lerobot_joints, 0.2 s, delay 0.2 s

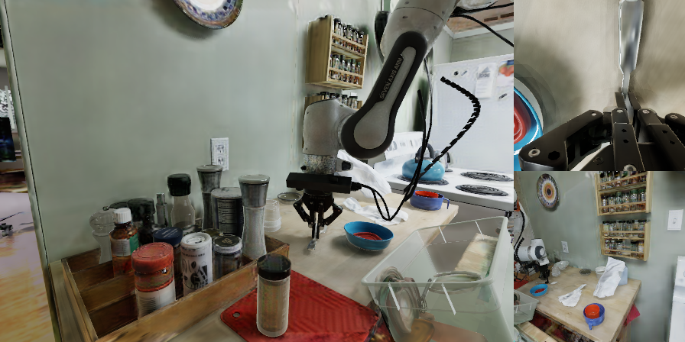R joints 19 17 11 -140 -8 157 101, 416 244 15, -1 0 -100, 91 42 -1, 7. Camera 54 784 307, 73 -65 -19, -66 -75 1
{"j1.pos": 18.6, "j2.pos": 17.2, "j3.pos": 10.6, "j4.pos": -139.8, "j5.pos": -7.7, "j6.pos": 156.7, "j7.pos": 100.6, "grip.pos": 8}

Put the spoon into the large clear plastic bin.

{"j1.pos": 15.6, "j2.pos": 9.7, "j3.pos": 14.2, "j4.pos": -138.9, "j5.pos": -1.5, "j6.pos": 146.0, "j7.pos": 93.7, "grip.pos": 0}
